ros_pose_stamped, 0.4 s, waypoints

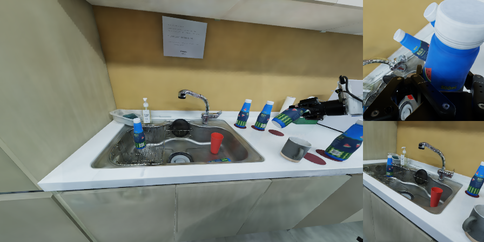R 596 -331 206, 83 35 -44, -7 -70 -71, 64. Camera 122 382 379, 89 -13 -43, -12 -99 5
pose: {position: {x: 0.5961, y: -0.3310, z: 0.2058}, orientation: {x: -0.821, y: 0.211, z: -0.423, w: 0.322}}
gripper: {position: 0.0636}

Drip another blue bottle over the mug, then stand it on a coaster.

pose: {position: {x: 0.6551, y: -0.3940, z: 0.1766}, orientation: {x: -0.866, y: 0.094, z: -0.480, w: 0.101}}
gripper: {position: 0.0244}
